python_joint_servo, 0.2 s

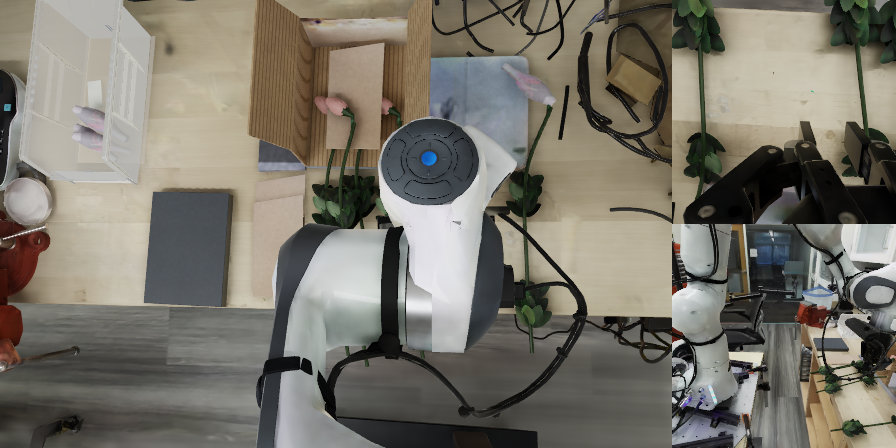R joints 6 14 -8 -125 0 136 -4, 541 -26 125, -7 -4 -100, -4 100 -4, 29. Camera 469 -8 865, 12 15 -98, 2 -99 -15
arm.servo_j([0.099, 0.248, -0.137, -2.184, -0.004, 2.382, -0.075])
arm.gripper.move(0.029)

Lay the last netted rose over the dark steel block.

arm.servo_j([0.021, 0.310, -0.184, -2.102, -0.007, 2.350, -0.188])
